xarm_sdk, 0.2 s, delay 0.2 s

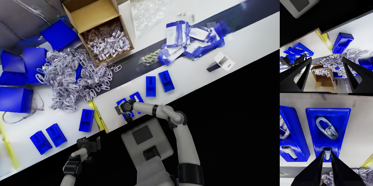R 434 -3 47, 8 0 -100, -3 100 0, 20. L 335 254 175, 34 -16 -93, 42 91 0, 89. Camera 380 -109 1079, 10 -5 -99, -44 -90 0
right.set_servo_cartesian([434.2, -3.3, 47.1, 180.0, 4.8, -178.2])
right.set_gripper_position(192)
left.set_servo_cartesian([334.6, 253.9, 175.1, -180.0, 22.1, 155.3])
left.set_gripper_position(838)

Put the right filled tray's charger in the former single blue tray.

right.set_servo_cartesian([433.8, -3.5, 46.2, 179.9, 4.7, -178.2])
right.set_gripper_position(579)
left.set_servo_cartesian([334.6, 253.9, 175.1, -180.1, 22.2, 155.3])
left.set_gripper_position(850)
